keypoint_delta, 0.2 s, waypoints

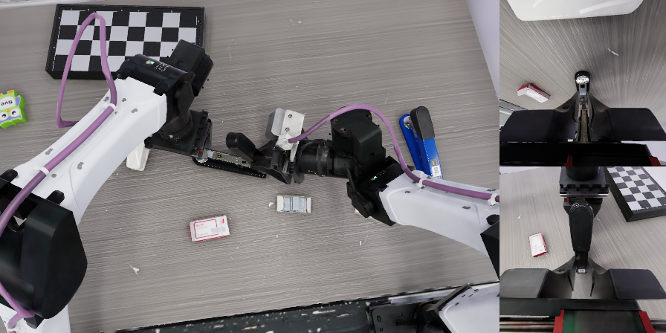R 27 661 201, -92 34 21, 22 1 98, 24. L -80 685 226, -3 100 1, 22 -1 97, 20. Camera 733, 2 96 27, 100 -2 0

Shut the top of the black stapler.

R500500500505500523495500477 L487474493504499534484501477
